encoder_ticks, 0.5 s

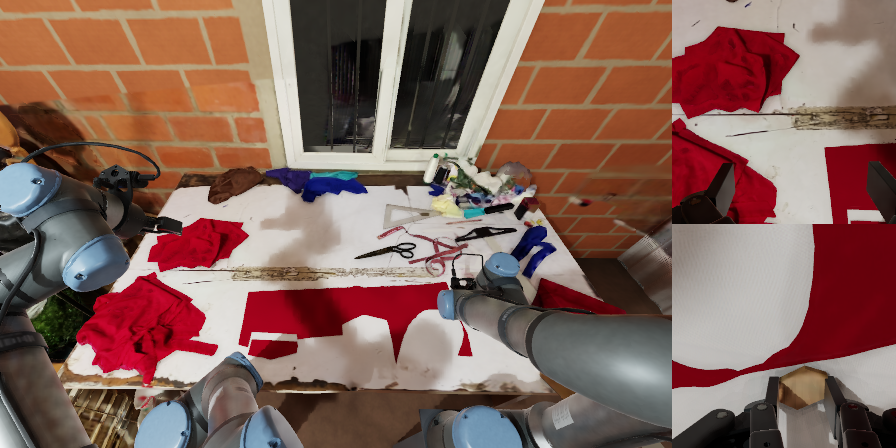R joints -91 -95 -139 -36 90 -85, 366 -477 11, 0 0 -100, 99 -12 0, 32. L joints -45 -54 -109 -84 70 40, 380 406 434, 50 1 -87, 0 -100 -1, 87. Camera -57 -35 939, 67 2 -74, 1 -100 -1
1018,966,466,1637,3075,1084,32,1538,1431,803,1095,2843,2507,87

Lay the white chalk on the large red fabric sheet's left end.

1018,1018,486,1564,3075,1084,0,1538,1431,803,1095,2843,2507,87
